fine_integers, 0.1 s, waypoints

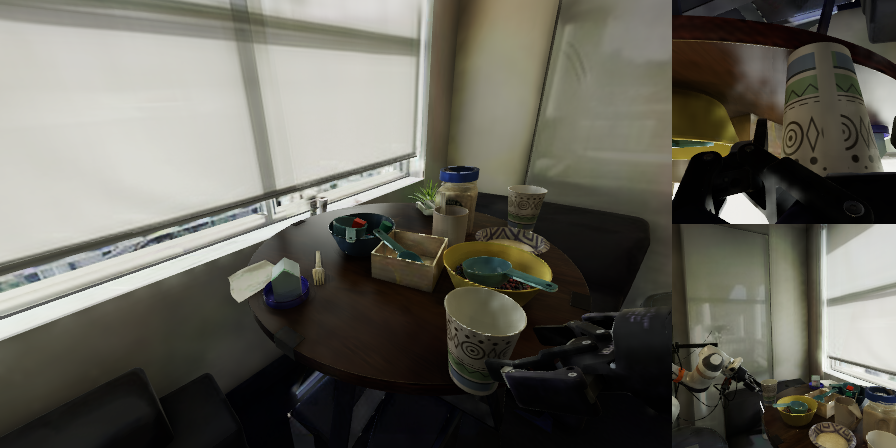R 415 248 78, 74 -20 -64, 27 96 2, 88. Camera 373 545 350, 69 -62 -38, -69 -72 -8
41465,24781,7757,3191,22461,-1285,8840

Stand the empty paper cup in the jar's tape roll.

45237,24187,7210,2933,22538,-1399,8840
